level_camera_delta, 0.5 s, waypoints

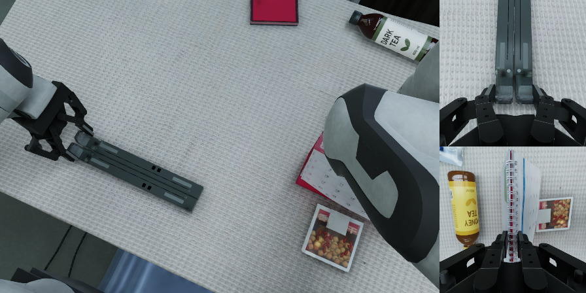R 259 706 247, 0 100 0, -45 0 -90, 13. L -279 858 330, 41 89 -19, -43 1 -90, 49. Camera 885, 0 94 35, 100 0 0

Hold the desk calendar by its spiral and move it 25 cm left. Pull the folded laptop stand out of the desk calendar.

R500500500500500500487 L496501498500500500468
